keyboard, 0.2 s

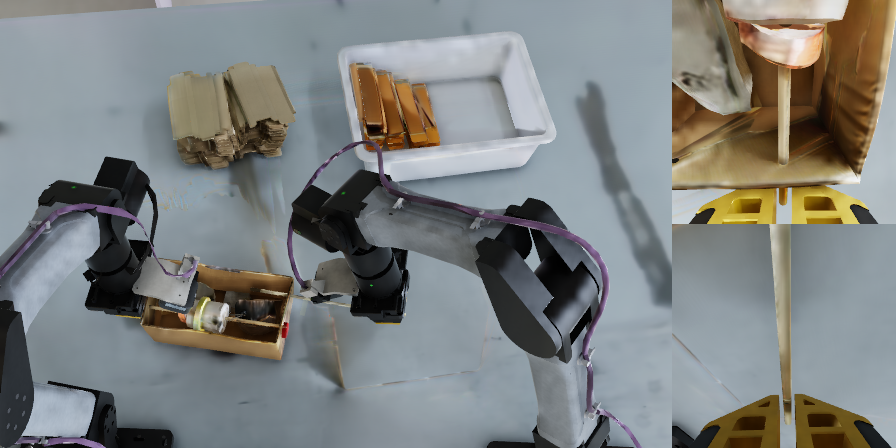R 77 989 467, 25 97 -6, 16 2 99, 3. L -275 977 473, 5 100 0, -13 0 -99, 3. Camera 1053, 0 85 52, 100 0 0

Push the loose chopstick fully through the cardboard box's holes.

R> a22 r2 w4 i1 j5 x3 L> x3
